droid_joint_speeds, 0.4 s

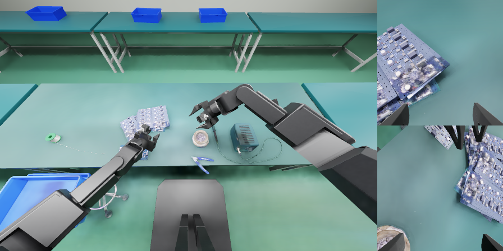R joints -43 26 53 -92 8 70 3, 494 -7 270, -4 69 -72, 72 52 45, 63. L joints -6 -36 -31 98 23 7 -15, 483 208 161, 81 -32 -50, -42 -90 -12, 51. Torso joints 0. Base. Camera 220 26 702, 50 -1 -87, 0 -100 1

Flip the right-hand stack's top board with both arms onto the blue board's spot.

[0.00, 0.02, 0.00, -0.03, -0.01, 0.00, 0.00, 0.36, 0.32, 0.31, 0.06, -0.16, 0.12, 0.33, -0.69, 0.36, 0.000, 0.000, 0.000, 0.000]
